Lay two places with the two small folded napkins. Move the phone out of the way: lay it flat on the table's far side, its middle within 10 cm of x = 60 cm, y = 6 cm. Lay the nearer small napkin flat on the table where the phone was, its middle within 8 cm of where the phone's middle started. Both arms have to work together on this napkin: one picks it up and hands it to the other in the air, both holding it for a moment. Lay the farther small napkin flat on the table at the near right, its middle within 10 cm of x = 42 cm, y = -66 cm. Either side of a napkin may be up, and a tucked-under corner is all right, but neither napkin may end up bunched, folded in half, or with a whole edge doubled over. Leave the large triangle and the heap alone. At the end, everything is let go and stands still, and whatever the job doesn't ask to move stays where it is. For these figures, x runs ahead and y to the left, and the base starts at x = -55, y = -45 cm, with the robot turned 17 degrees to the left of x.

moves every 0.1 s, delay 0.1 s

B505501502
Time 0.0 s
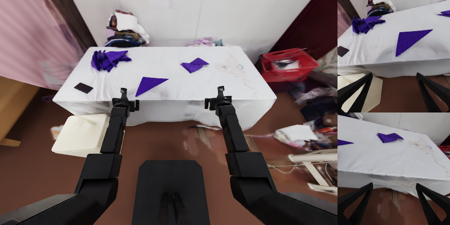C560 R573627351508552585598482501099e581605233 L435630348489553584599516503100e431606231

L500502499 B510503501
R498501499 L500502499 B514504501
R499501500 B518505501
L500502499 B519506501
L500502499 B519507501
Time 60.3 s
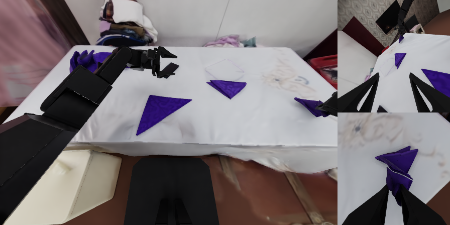C560 R665595307533586538573501432024e646510227 L509571351599510493489563423068e417563294

R470525487500498501490
R479516493
R481516493
R482515495
R478518492499499502490
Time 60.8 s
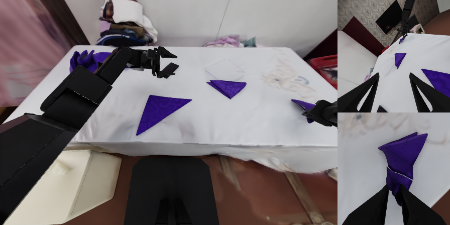C560 R658602303535585539573501432024e646511228 L509571351599510493489563423068e417563294

R478517495500498503490
R483512497500498502490
R486509497
R485509498
R484510497
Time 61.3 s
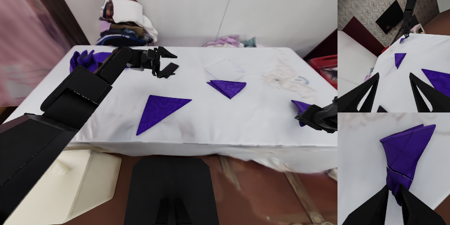C560 R654606301534585540573503432024e646512229 L509571351599510493489563423068e417563294

R485510497
R485509497
R486509497500499502490
R487508498
R490507498499498502532
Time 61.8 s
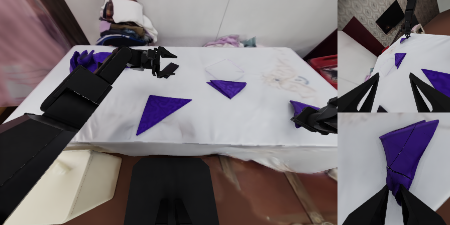C560 R651608300534585540573503432024e646513230 L509571351599510493489563423068e417563294

R492505500499499502532
R493505499499499502527
R492505500499499502508
R493504500
R494503500
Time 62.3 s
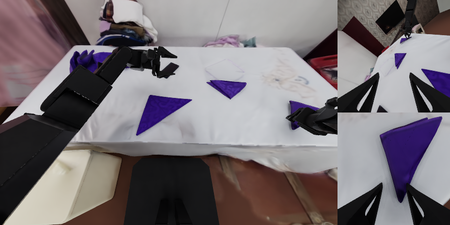C560 R649609300532586541574504433054e646513230 L509571351599510493489563423068e417563294

R497501499
hold
hold
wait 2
R500482500
R500465500
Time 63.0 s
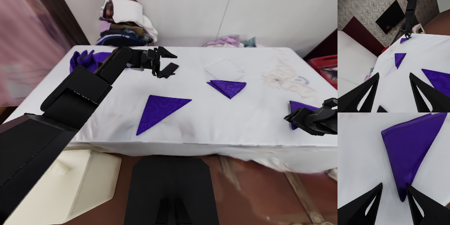C560 R647610299530588538574503433054e646512229 L509571351599510493489563423068e417563294

R499451510503497499500
R502443520505495497500
R497460521504488498500
R495475520503483499500
R499483515501484498500
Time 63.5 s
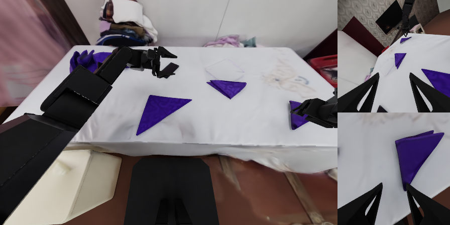C560 R642596303522589541585504448054e646507226 L509571351599510493489563423068e417563294

R501484517501484498500
R503485519501485498500
R504486521501485497500
R501487522502485498500
R498488524502485499500
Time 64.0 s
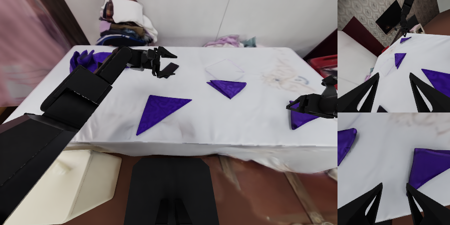C560 R638593309508590543598502478054e646508226 L509571351599510493489563423068e417563294

R498488525502484499500
R499487526502484499500
R501487525502485498500
R500487526503485499500
R500488526502484499500
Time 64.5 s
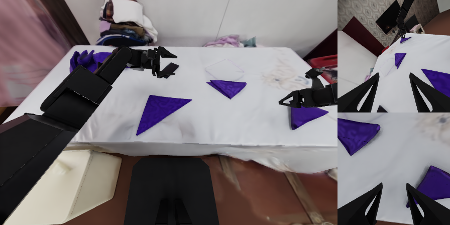C560 R632593317492591540599503513054e646514230 L509571351599510493489563423068e417563294

R501489526502485499500
R501489527503486499500
R501489525502486498500
R501489525502485498500
R500490527503485498500
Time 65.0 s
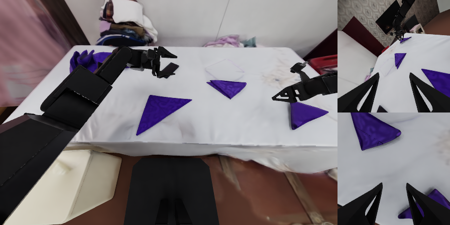C560 R627592325480593532589503546054e645522238 L509571351599510493489563423068e417563294

R501492526503486498500
R499491525503486498500
R500491525502486498496
R499492525502485498500
R500494526502486498500
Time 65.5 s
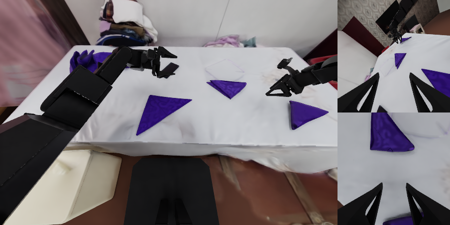C560 R622593334473593524568501573051e641529251 L509571351599510493489563423068e417563294

R500496524502486498500
R500497523501486498500
R498497522500486498500
R498497523501486498500
R496496523501486499500
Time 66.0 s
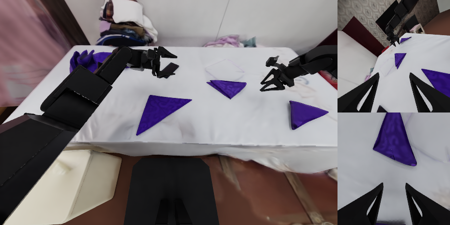C560 R618595342471595513540500592050e633531268 L509571351599510493489563423068e417563294

R496495523501487500494
R493491525502487502494
R489492527502488503500
R493495523501488497500e471463537
R493501514499492496500
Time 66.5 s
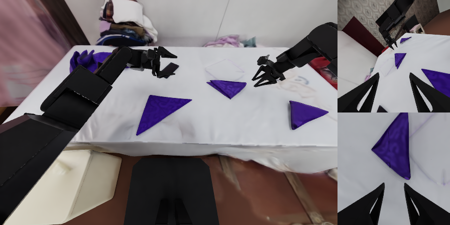C560 R612597353466594506514498599044e622527284 L509571351599510493489563423068e417563294

R503505507498497495500
R505503509
R507501508501502498500
R503499509
R502499508
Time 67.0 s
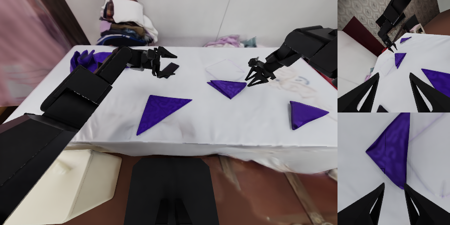C560 R610601356468595503510500600044e614524293 L509571351599510493489563423068e417563294

R503498508e489492509
R503498507e489491509
R504497508
R504495507
R504494505
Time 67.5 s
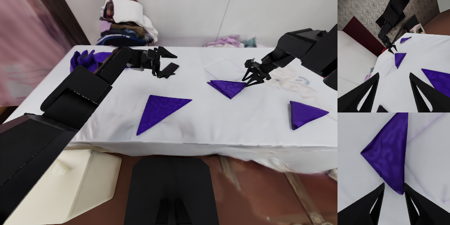C560 R608604358468595503510501600044e610523296 L509571351599510493489563423068e417563294

R506492504
R506492504
R506492504
R506492504
R504494503
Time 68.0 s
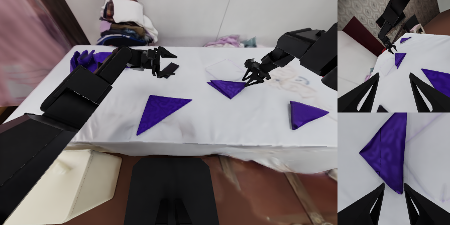C560 R609603358469595503511500599044e609523296 L509571351599510493489563423068e417563294

R502496502
R501498500
R501498500
R500498500
R500498500
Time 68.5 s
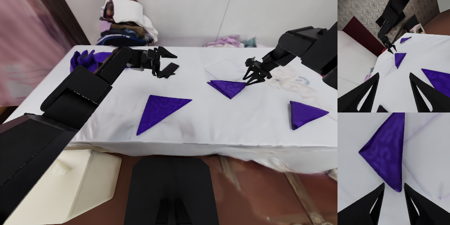C560 R610603359469595504511499599044e608523297 L509571351599510493489563423068e417563294

R500498500
R501498500
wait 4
R502506502
R503511503
R504514501
R501514499
R501516496
R501517494
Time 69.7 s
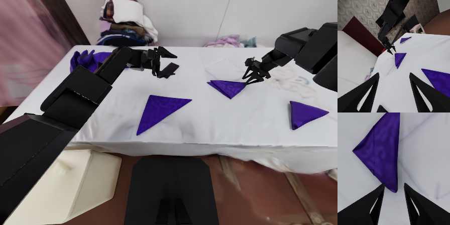C560 R611605361469595506511497599044e604524300 L509571351599510493489563423068e417563294

R500515495
R499515496
R499515496
R500513495
R500510495498501499460
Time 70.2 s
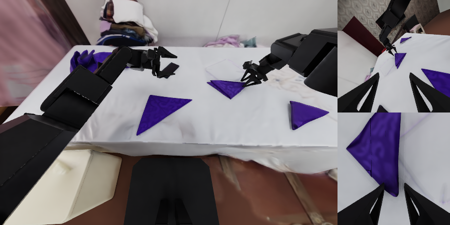C560 R611609361469595506511498599044e602526301 L509571351599510493489563423068e417563294

R501507495498501499460
R498507495498500501472
R498507495498500501477
R499507496498500499477
R499505497499500500477
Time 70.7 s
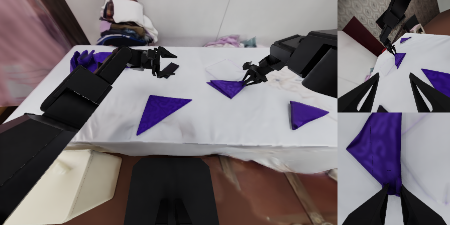C560 R611610361469595505512498599024e601527301 L509571351599510493489563423068e417563294

R499504497
R499503497
R500502498
R500502498
R499501498
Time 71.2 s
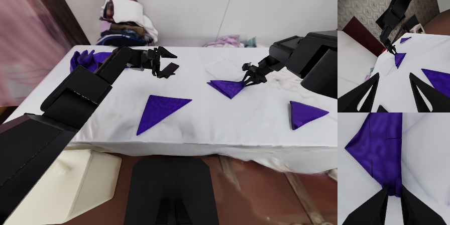C560 R611611360469595505512499599024e601527301 L509571351599510493489563423068e417563294

hold
Re498498501
Re497498502
R503500498499498498490
R502499499
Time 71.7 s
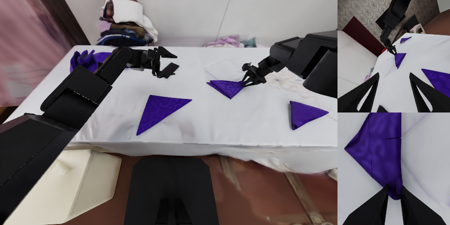C560 R611611360467594506512498599023e601527301 L509571351599510493489563423068e417563294

R502499499
R502500499
R502499500
R497484500501500498490
R491469501503500497490
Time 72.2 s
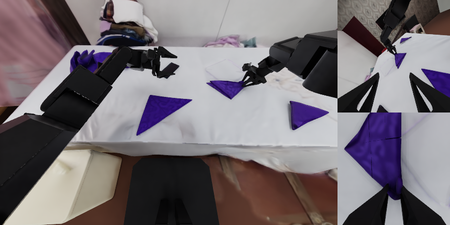C560 R611611360473596504513499599023e604526299 L509571351599510493489563423068e417563294

R481451503508497503490
R477437510512497503490
R466432515514494504490
R461437514514492503490e521478481
R462441510514493502490
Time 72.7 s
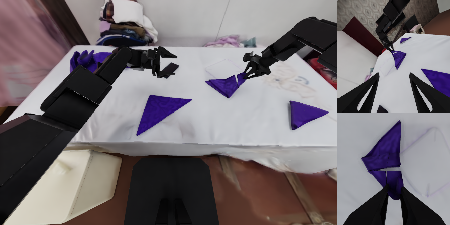C560 R598591360470594515509488599023e619520288 L509571351599510493489563423068e417563294

R467442507514493499490
R466447498511494500490
R462446494511495501490
R462450486509496500490
R463455477506497500490
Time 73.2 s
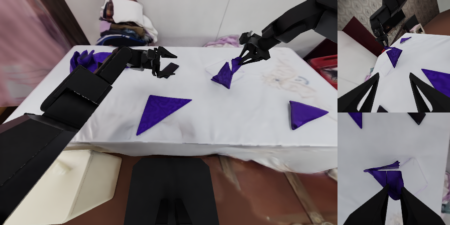C560 R580570359469591527504473596022e624514282 L509571351599510493489563423068e417563294

R469466476505497499490
R472470478504497500490
R475472480503498500490
R476471481504498500490
R476470480504498500490
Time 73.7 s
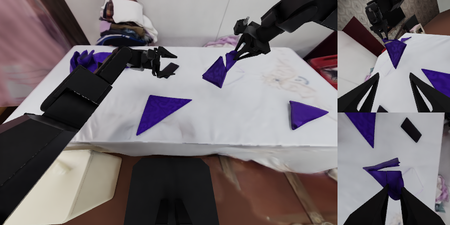C560 R565560348470591529503471596022e627508278 L509571351599510493489563423068e417563294

R477471480504498500490
R476472481504499500490
R478474482504499500490
R481476484504498500490
R484478487503498500490
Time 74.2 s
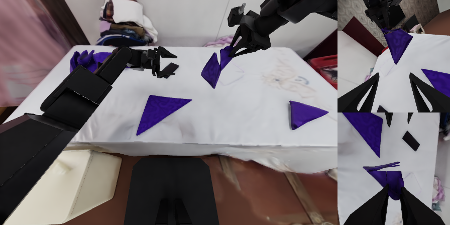C560 R554552340470590531503468595022e627505277 L509571351599510493489563423068e417563294

R490483493503498500490
R492484495503499500490
R492485495
R490483494503499501490
R491484495503498500490
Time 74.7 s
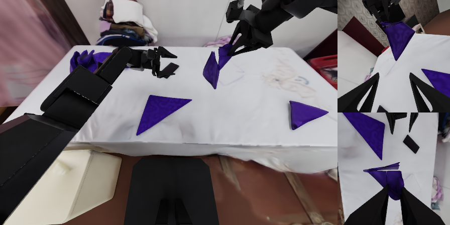C560 R551549336470590532503468595022e627503277 L509571351599510493489563423068e417563294

R491485496503498500490
R491485497503499501490
R492485496
R492484497503499500490
R494485499503499500490
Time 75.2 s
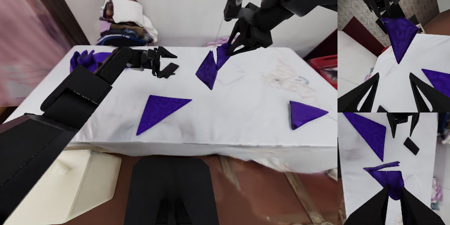C560 R548547334470590532503467594022e627503277 L509571351599510493489563423068e417563294

R495487499503499501490
R498488500
R498488500
R499489501
R499489501
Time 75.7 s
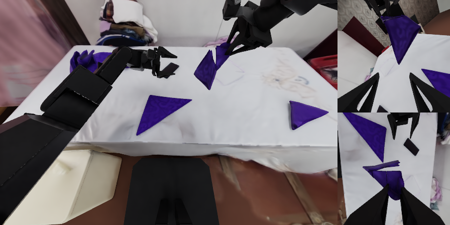C560 R547547334470590533502467594022e626502277 L509571351599510493489563423068e417563294

R499491501
R500494501
R500496500
R500498500
hold
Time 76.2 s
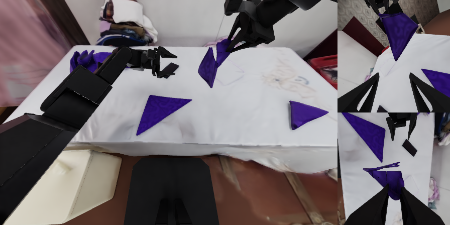C560 R547545334470589534502465594022e626501277 L509571351599510493489563423068e417563294

hold
hold
hold
hold
hold
